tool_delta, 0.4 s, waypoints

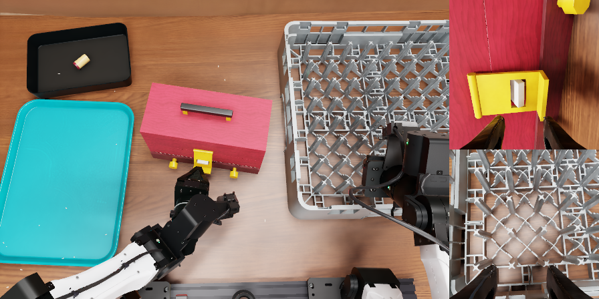R 296 692 212, 2 83 55, 100 0 -4, 32. L -56 814 224, 11 52 85, -8 85 -52, 26. Camera 907, 1 94 33, 100 -1 0

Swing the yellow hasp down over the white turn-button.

R500500500500500500501 L504496499501501502499
